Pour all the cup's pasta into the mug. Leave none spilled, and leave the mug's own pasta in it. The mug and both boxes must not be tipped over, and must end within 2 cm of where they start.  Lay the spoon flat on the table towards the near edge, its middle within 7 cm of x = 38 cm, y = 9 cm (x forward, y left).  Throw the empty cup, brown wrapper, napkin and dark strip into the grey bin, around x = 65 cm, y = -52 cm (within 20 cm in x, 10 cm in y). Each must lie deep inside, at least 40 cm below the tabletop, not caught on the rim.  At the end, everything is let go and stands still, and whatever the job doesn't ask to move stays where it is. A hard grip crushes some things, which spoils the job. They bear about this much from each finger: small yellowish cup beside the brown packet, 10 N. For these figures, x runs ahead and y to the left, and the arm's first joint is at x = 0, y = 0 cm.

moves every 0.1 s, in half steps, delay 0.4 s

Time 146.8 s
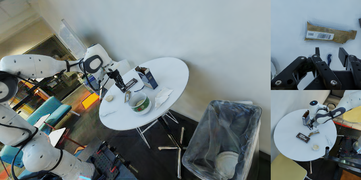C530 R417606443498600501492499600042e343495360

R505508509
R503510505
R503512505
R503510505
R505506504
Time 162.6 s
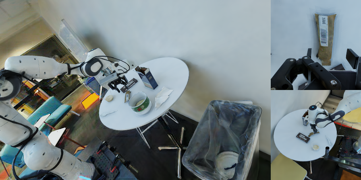C530 R412612448500600500400500507069e343496363

R497514499
R499530498
R499554498
R500574500
R501570502
R501556502
R502538504
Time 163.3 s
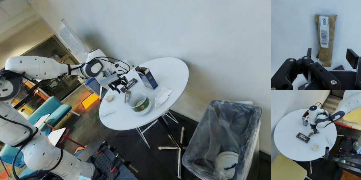C530 R412613447500600500400500507069e343496363

R502524504
R502512504
R502506504
R502504504500500500460
R502502504500500500460
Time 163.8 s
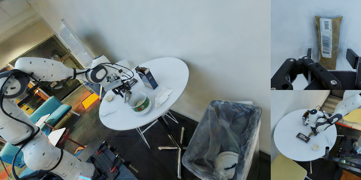C530 R411625447500600500400500506069e346498367

R501502502500500500460
R501502502500500500460
R501504502500500500460
R501502502500500500462
R501502502500500500469
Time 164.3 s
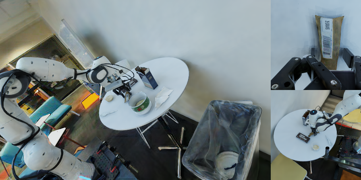C530 R411625447500600500400500506053e347499368

R501502502500500500469
R501502502500500500469
hold
hold
hold
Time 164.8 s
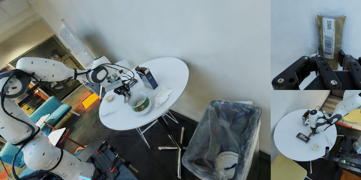C530 R411626447500600500400500506032e347499367

hold
R501484502
R501466502
R509426495
R513388486
R527362465
R538350448
R547352435
R551358430
R551364430496500505490
R549366434496500505490
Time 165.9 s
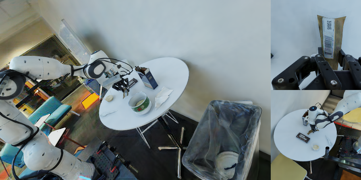C530 R416614447502600502400502506032e345497364

R548368436496500505490
R549368438496500505490
R544376443
R542384446
R523420463
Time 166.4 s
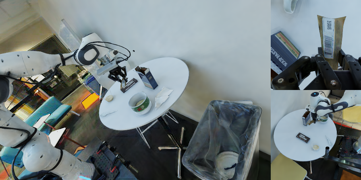C530 R428589436502600501400502507032e341493356

R506452477498498505490
R493476488497498506490
R486488491497498506490
R487488493497498506490
R488488495
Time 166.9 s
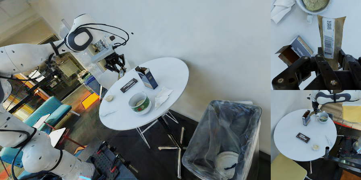C530 R437571428502600501400502507032e341493353

R491488496
R495492498
R496496502
hold
hold
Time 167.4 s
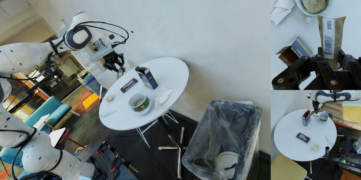C530 R437569426501600500400501506032e342493353

hold
hold
hold
hold
hold
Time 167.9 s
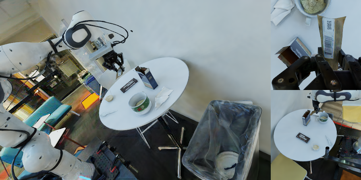C530 R436568426500600499400500506032e342493353

R514504497502504499490e504502500
R557514488505516497490e525508509
R619528469512532496490e556520520
R691550442517550493490e594538525
R752574408523566492490e630558524
R700562428517552493490e609550517
R717574401519558492490e624564504
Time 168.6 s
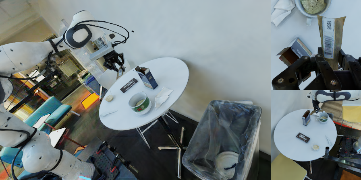C530 R439569425500600500400500509032e344494354

R732582370522566491490e637580484
R681560402518552491490e606564482
R695574356520558491490e615578462
R693580330523564488490e613588445
R648558374519550490490e585568455
